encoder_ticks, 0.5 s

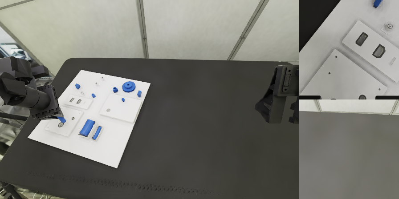R joints 1 71 72 -41 0 0, 338 -246 238, 76 1 -65, 2 -100 0, 73. L joints 18 109 82 -37 -2 -4, 398 379 71, 40 17 -90, 37 -93 0, 13. Camera 161 7 526, 57 8 -82, 4 -100 -6
2056,2861,2863,1584,2050,2045,73,2247,3293,2984,1623,2024,2003,13

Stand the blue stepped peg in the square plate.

2056,2861,2863,1584,2050,2045,74,2286,3316,2990,1627,2042,2042,0
